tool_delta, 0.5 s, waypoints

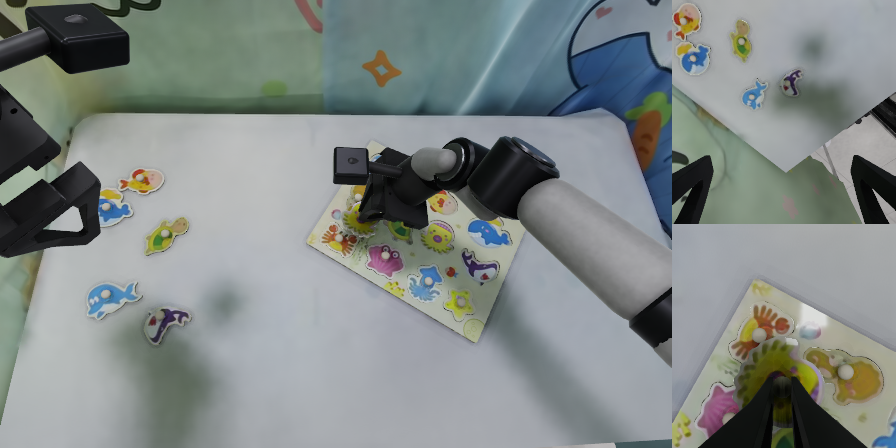R 77 543 239, -47 88 -5, 1 6 100, 11. L -203 291 137, 3 100 -1, 75 -3 -66, 89. Camera 607, 6 93 38, 100 -6 0

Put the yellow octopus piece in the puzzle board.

R431490470505496494489
